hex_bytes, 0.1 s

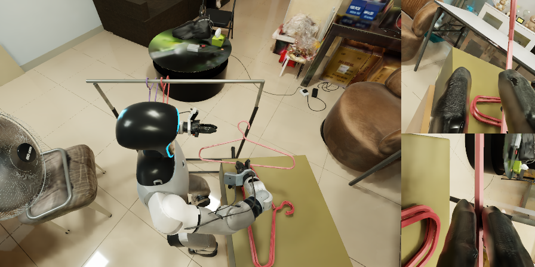R 162 752 375, -19 53 83, -8 -85 52, 6. L 58 668 502, 100 -1 -9, -8 -48 -87, 21. Camera 1584, 0 81 58, 100 0 0

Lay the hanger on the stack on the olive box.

7D779679B8207A7918FFF83473276F944827810B7E
